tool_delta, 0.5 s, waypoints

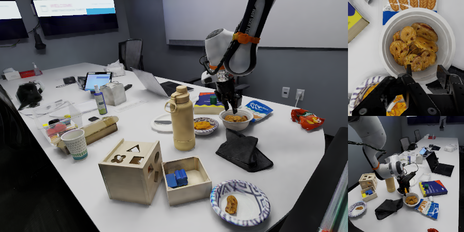R 219 378 812, 24 95 17, 53 2 -85, 46. Camera 484, -4 43 90, 99 10 0

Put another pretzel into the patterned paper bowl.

R501486529497501498501
